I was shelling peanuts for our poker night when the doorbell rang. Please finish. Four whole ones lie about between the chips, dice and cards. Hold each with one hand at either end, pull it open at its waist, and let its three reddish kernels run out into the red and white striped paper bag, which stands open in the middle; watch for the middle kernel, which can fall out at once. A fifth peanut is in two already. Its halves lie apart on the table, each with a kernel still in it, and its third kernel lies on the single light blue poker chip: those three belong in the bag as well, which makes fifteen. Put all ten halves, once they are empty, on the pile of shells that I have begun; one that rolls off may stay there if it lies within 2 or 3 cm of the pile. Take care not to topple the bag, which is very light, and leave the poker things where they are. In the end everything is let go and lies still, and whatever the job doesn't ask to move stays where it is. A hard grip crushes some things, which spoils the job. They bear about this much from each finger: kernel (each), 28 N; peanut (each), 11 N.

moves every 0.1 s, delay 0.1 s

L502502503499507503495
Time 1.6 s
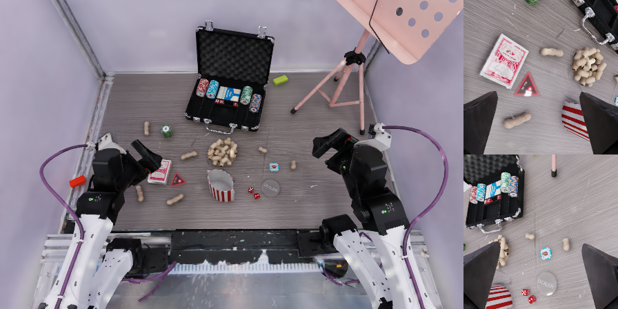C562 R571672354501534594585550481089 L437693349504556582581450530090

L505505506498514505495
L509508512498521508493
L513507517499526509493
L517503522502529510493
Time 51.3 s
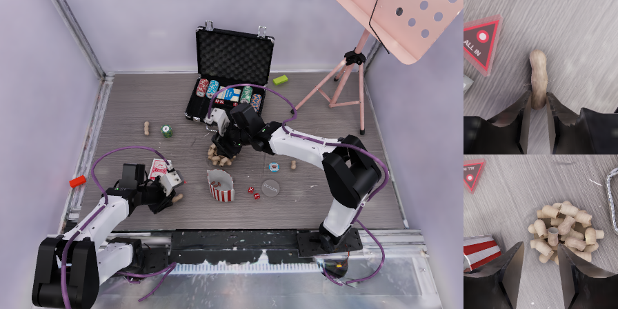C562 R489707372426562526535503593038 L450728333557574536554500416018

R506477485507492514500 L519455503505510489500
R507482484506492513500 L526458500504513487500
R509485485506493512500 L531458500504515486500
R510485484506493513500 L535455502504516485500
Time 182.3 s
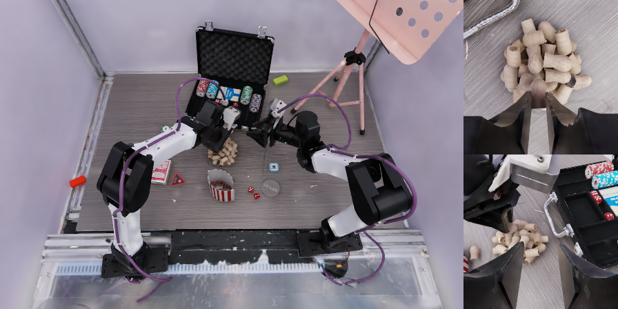C562 R515694384413514547547501588038 L491719379535583545579500438017

hold
L499502499
L499502499
L499502499
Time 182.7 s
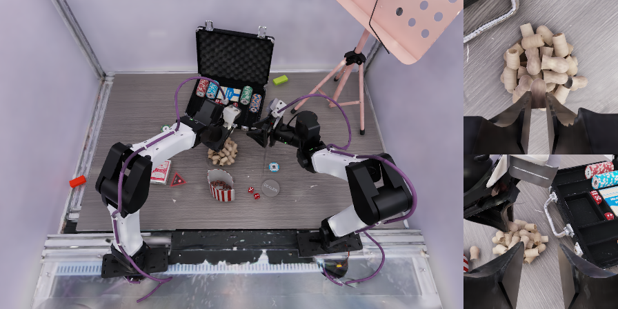C562 R515694384413514547547501588038 L492718379536582544578499438017

L499502499
L499502499
L499502499
L499502499
L499502499
L499502499
L499502499
L500502499
L499502499
L499502499
L499502499
L500503500500500501507
L500505500500500501507
L500505500500500501506
L499504501
L499501502
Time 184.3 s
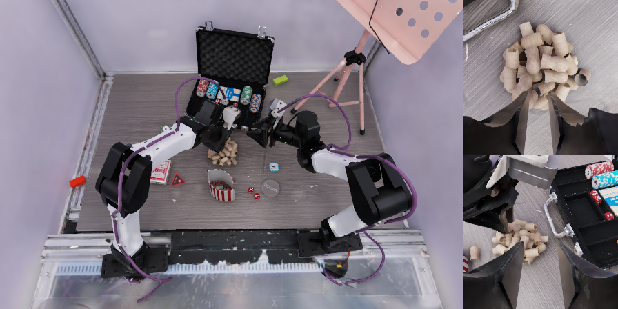C562 R515694384413514547547501588038 L492719379536582544578499438023

L500499502
L500488502
L500477502
L499473501494495502518
L501469502490489502518
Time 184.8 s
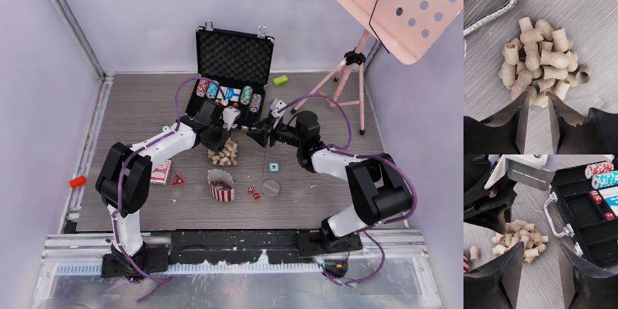C562 R515694384413514547547501588038 L491717378534584542579499438027

L499472496485485503514
L494487485479482505500
L488504471473480508500
L486510465472479509500
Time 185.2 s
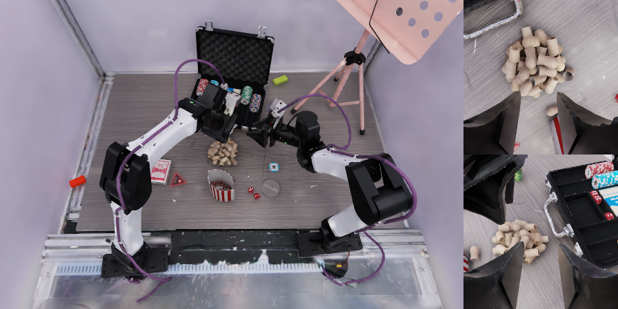C562 R515694384413514547547501588038 L493706379530588537586492449041

L487513463473479509500
L489515464474480509500
L491518467475480508500
L494521470475480508500
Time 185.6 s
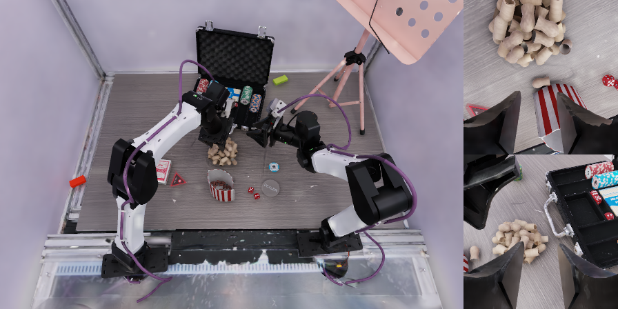C562 R515694384413514547547501588038 L490709371519596519594488469041

L495524474476480507500
L497522479478482506500
L498518483482485505500
L499514487487490503500
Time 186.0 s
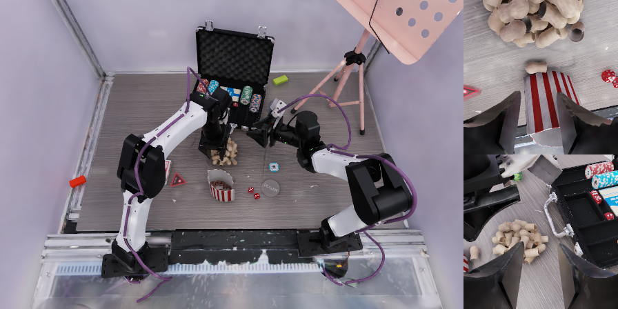C562 R515694384413514547547501588038 L489716365511599503598489486041

L499511490492494502500
L499510493495496502500
L498512493496497502500
L497512492496498502500
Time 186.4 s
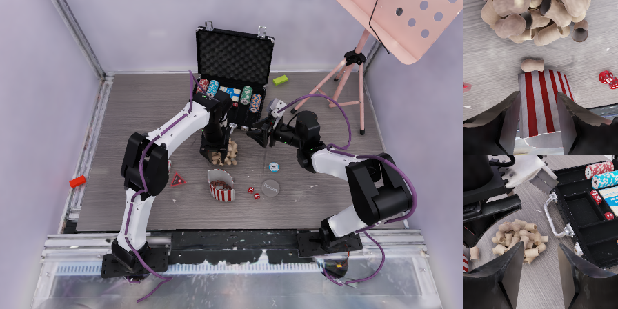C562 R515694384413514547547501588038 L489718363511599499599489491041

L498513493497498502500
L499512496
L500510498
L499506499
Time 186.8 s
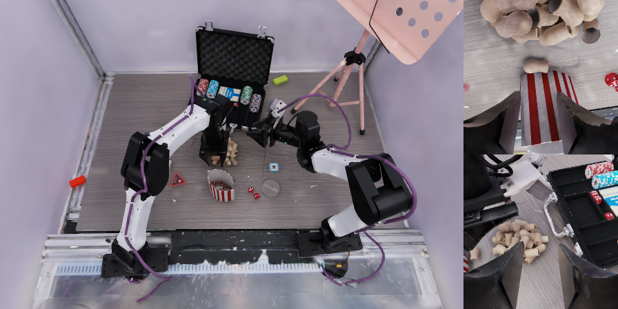C562 R515694384413514547547501588038 L488721362510599497599490492041

L500503499
L500502499
L499502498
L499502498
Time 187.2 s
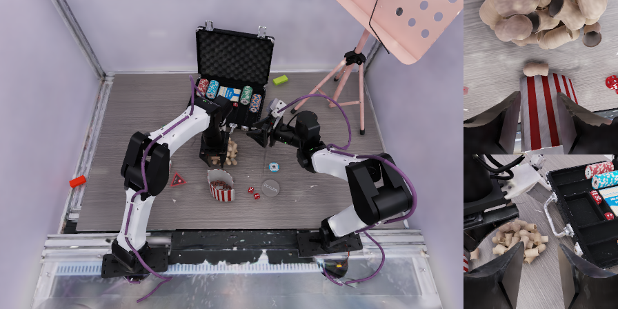C562 R515694384413514547547501588038 L489721362510599497599490492041

L499502498
L499501499
hold
hold
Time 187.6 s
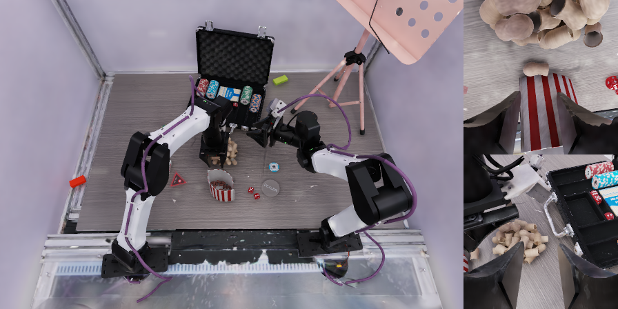C562 R515694384413514547547501588038 L489722362510599497599490493041

L499504499
L499506498499501501500
L500509498
L500511498
L500513499
L500515499499502501500
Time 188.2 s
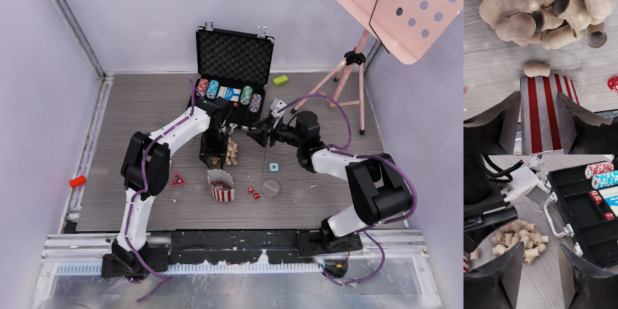C562 R515694384413514547547501588038 L488723361509600496599491493041

L501514499
L502514500
L501516499
L501517498
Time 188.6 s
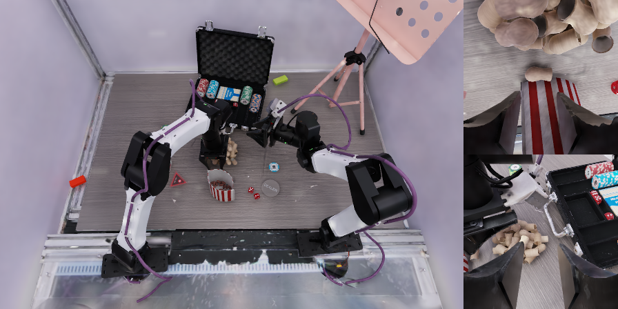C562 R515694384413514547547501588038 L488726361509600496599491493041

L501517498
L502517498
L502516498
L502517498
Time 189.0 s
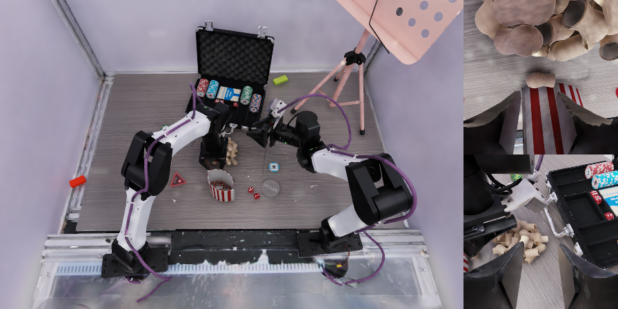C562 R515694384413514547547501588038 L488729360509600496599491493041

L502517497
L503514498
L503511499
L503508499
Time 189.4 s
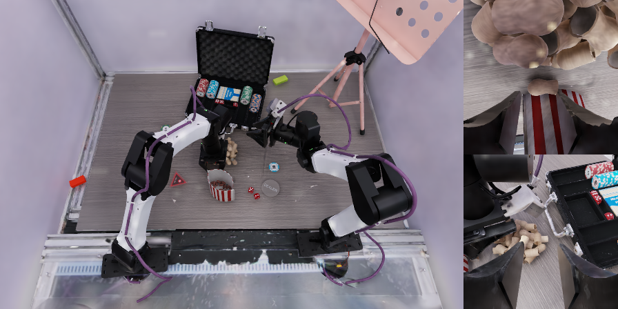C562 R515694384413514547548501588038 L488731360509600496599491493041

L503508499
L502507498
L502507498
L501506498
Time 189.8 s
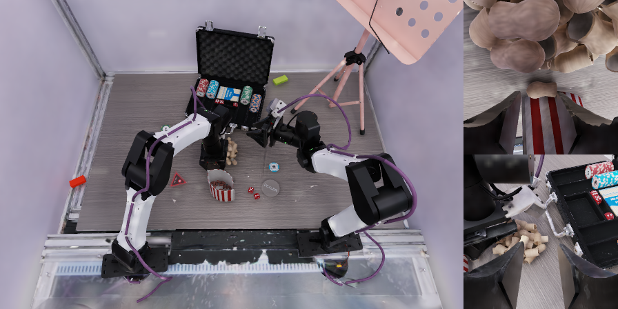C562 R515694384413514547548501588038 L488732360509600496599491493041

L501504499
hold
hold
hold
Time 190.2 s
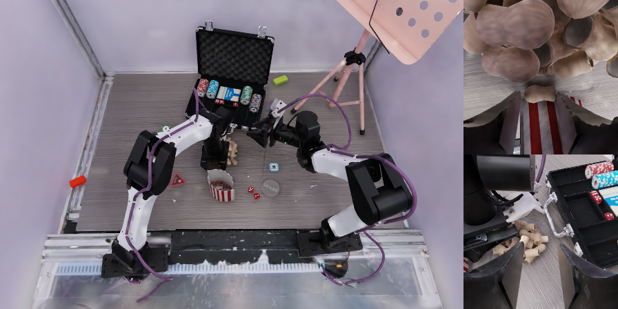C562 R515694384413514547548501588038 L488733359509600495599491492041

hold
L500501501500501500495
L500502502500501500495
L500501502500501500495
L501500502501500500495
L501498502
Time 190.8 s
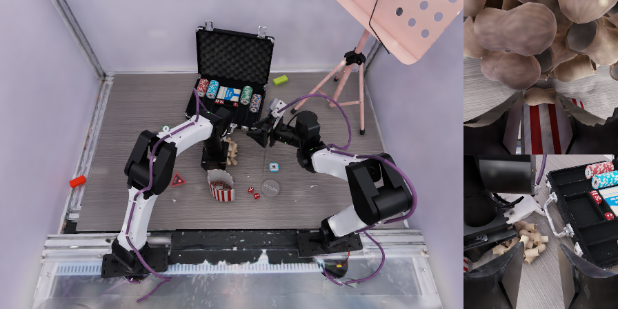C562 R515694384413514547548501588038 L488734359508600494599492492035

L501497503
L502497502
L502497502
L502497502
L501497502
L501497502
L501497501
L501497501
L501498501
L501498501
L501498501
L500498501
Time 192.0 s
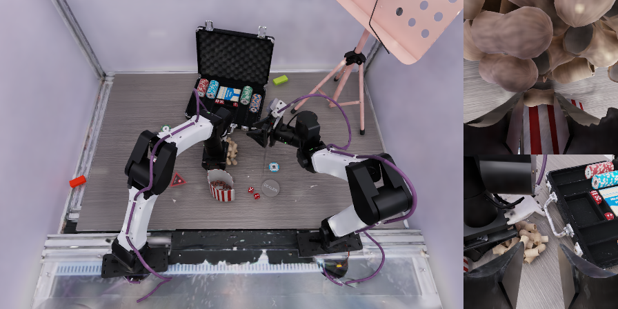C562 R515694384413514547548501588038 L489734360508600495599491492033

L500498501
L500498501
L500498501
L500498501
L500498501
L500498501
L500498501
L500498500
L500498501
L500498501
hold
L500498500
L500498501
L500498500
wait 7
L500500500
hold
hold
hold
hold
L501492503
L501484506
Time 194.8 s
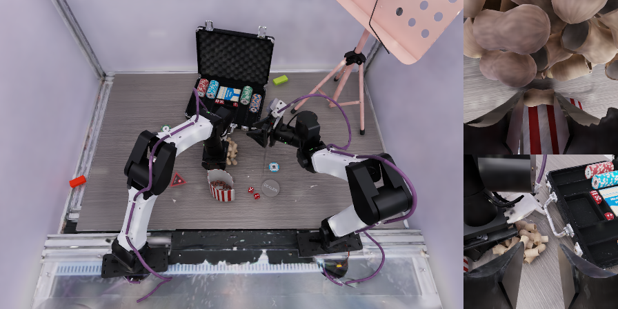C562 R515694384413514547548501588038 L489733360509600496599491492033

L501472510
L499466510
L496471507501507501500
L494482502503514501500
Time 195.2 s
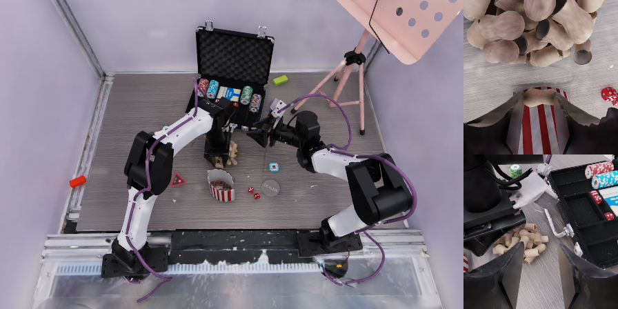C562 R515694384413514547548501588038 L492721366513599502599487491033

L491490503506521502500
L492485508509524501500
L495480518513526499500
L498477525515527498500
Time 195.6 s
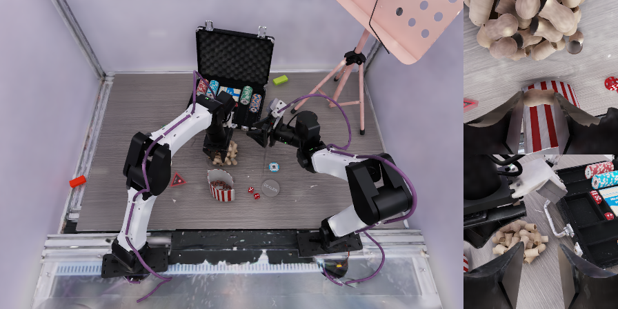C562 R515694384413514547548501588038 L491718367513599506596489473033

L501479531516528497500
L503483535516528497500
L504493537516527497500
L505501536515525497500
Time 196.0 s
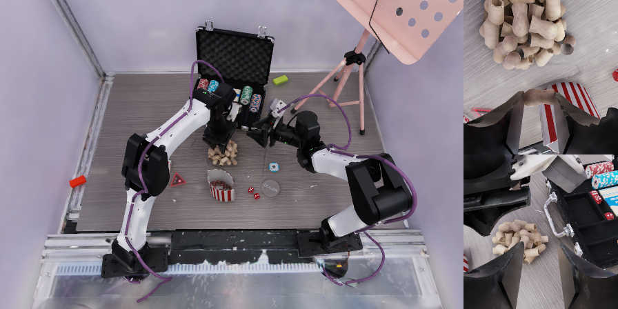C562 R515694384413514547548501588038 L492711375519597516586491449033

L503510531512520498500
L503517525511519498500
L504522519509517498500
L503526514508516498500
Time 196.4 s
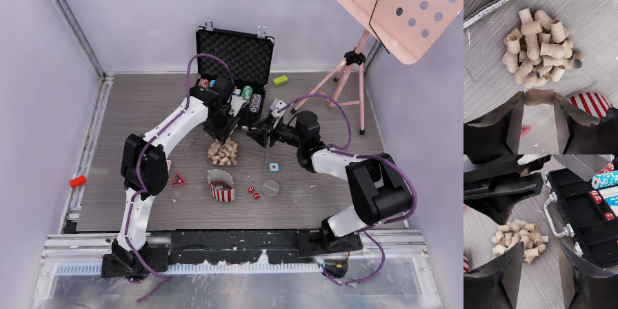C562 R515694384413514547548501588038 L492712381524594524576497435033

L503523511506514498500
L503515511506512497500
L504510511506508496500
L503511508504506497500
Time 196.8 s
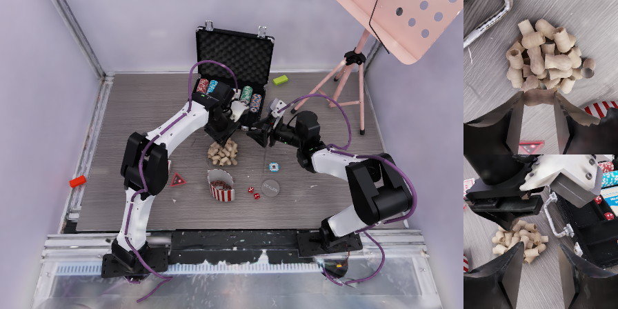C562 R515694384413514547548501588038 L492717383527593525569500428033

L502512505503504497500
L502508505502503497500
L502507504502503497500
L501504503501502498500
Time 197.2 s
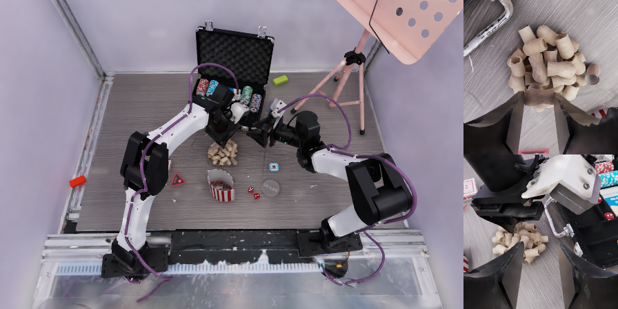C562 R515694384413514547548501588038 L493719383527593526568500427033

L501504503501502498500
L500504502
L500504502
L500504501
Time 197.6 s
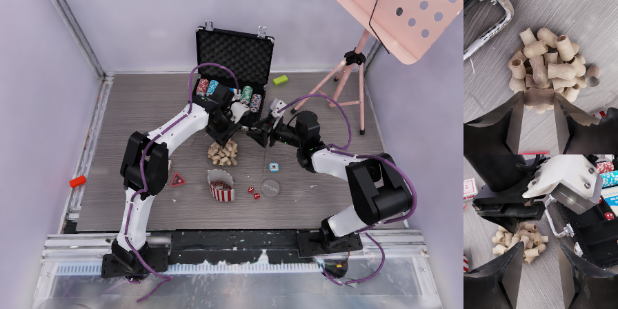C562 R515694384413514547548501588038 L493720384528592526568500426033

L500503501
hold
hold
hold
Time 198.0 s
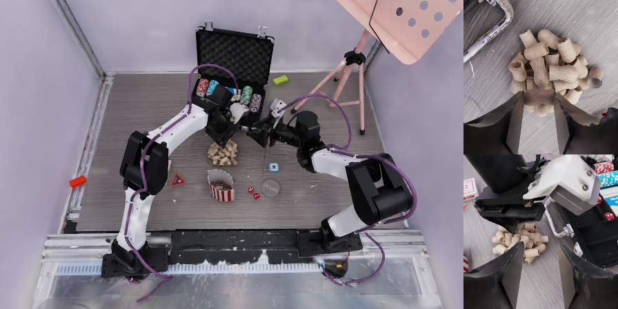C562 R515694384413514547548501588038 L493721384530592526567500425033

hold
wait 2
L499501500500500500506
L498503500500500500506
L499503500500500500506
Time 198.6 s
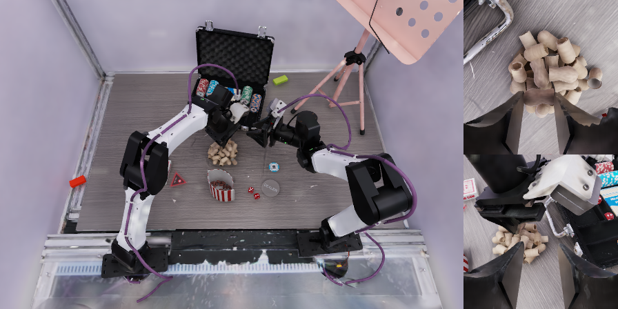C562 R515694384413514547548501588038 L493721384530592526567500425038

hold
L500498501
L500497501
L500495501
L500493501
L500482501
L500471501
L499463501502501498500
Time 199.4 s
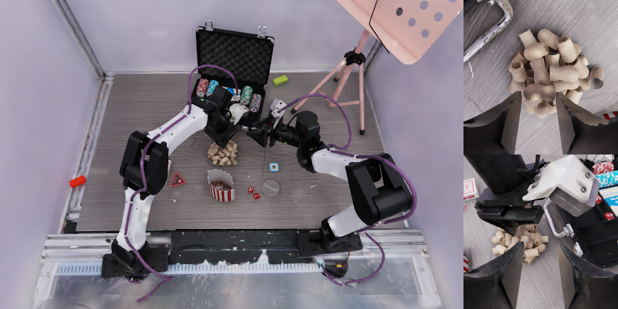C562 R515694384413514547548501588038 L492720384529592526567499425039

L497459500503501496500
L485459494503502495500
L476458490504502495500
L466464486503502495500
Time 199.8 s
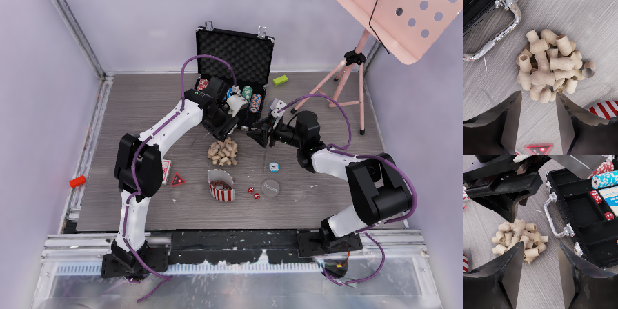C562 R515694384413514547548501588038 L490707385535589531566500425039

L462474483502503496500
L468485485501503497500
L473495487500504497500
L480499490500504497500
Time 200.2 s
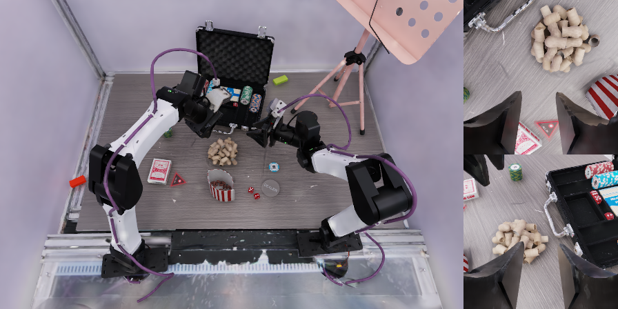C562 R515694384413514547548501588038 L478698381538586534566500425039

L484500492501504497500
L487498495502503497500
L491497497502503497500
L494498499502503497500
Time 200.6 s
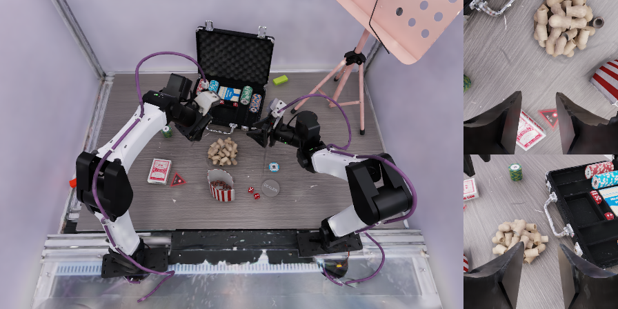C562 R515694384413514547548501588038 L472698378541585534565499424039

L495499499502502497500
L494501499502502497500
L494501498502502497500
L494500499502502497500
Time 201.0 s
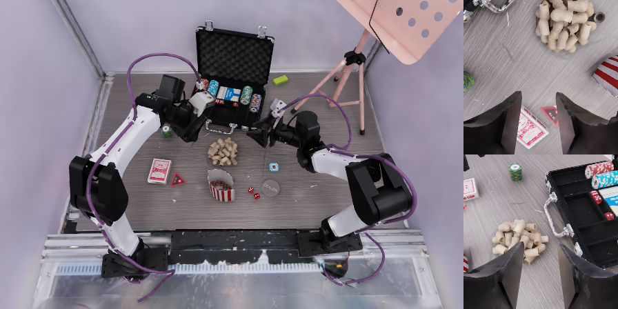C562 R515694384413514547548501588038 L469697377543583535564499423039

L497500501502502498500
hold
L503502502
L503503501
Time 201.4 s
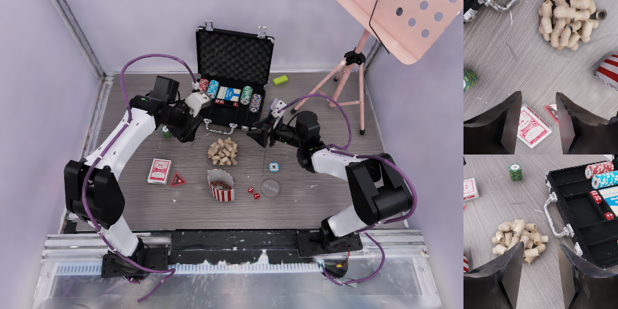C562 R515694384413514547548501588038 L468696377544582537563500423039

L503504500
L503504500
L502504500
L501503501
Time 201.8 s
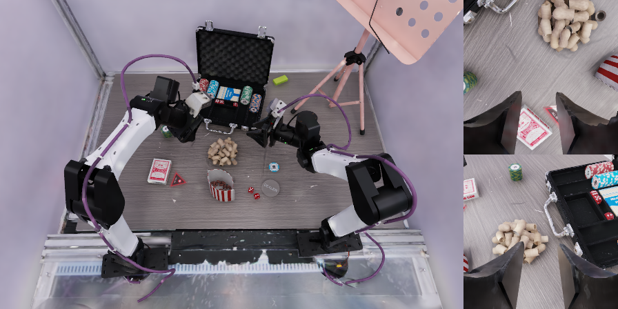C562 R515694384413514547548501588038 L468696377545581536563500422039

L501502501
L501502500
L500503500
L500503500
L499502501
L500502500
L500502500
L500502500
L500502500
L500502501
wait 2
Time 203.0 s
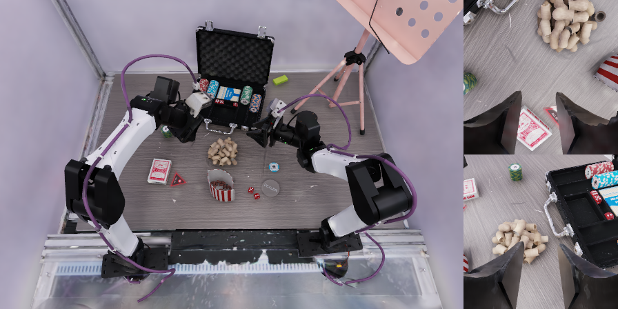C562 R515694384413514547548501588038 L468697377545582536563499422039

hold
L499498500
hold
hold
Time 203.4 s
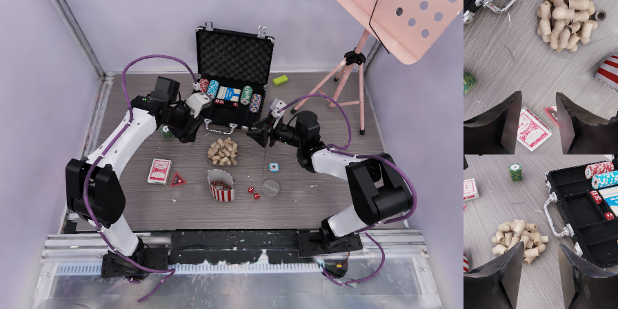C562 R515694384413514547548501588038 L468697377545582536563499422039

hold
hold
hold
hold
